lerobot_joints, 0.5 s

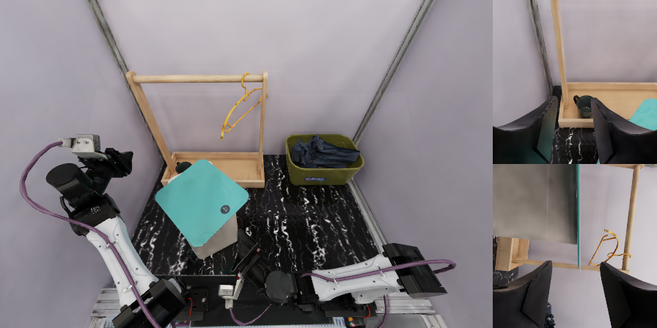R joints 93 82 44 33 48 -94, 126 78 275, 70 71 -5, -6 13 99, 55. L joints 43 65 76 -3 43 -5, 326 451 457, 100 -1 9, -1 -100 -1, 39. Camera -115 55 869, 69 0 -73, -1 -100 -1
{"right_j1.pos": 92.9, "right_j2.pos": 81.9, "right_j3.pos": 44.1, "right_j4.pos": 33.3, "right_j5.pos": 47.6, "right_j6.pos": -94.3, "right_grip.pos": 63, "left_j1.pos": 43.4, "left_j2.pos": 65.2, "left_j3.pos": 75.6, "left_j4.pos": -3.0, "left_j5.pos": 43.5, "left_j6.pos": -5.1, "left_grip.pos": 45}

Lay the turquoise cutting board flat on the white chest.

{"done": true}
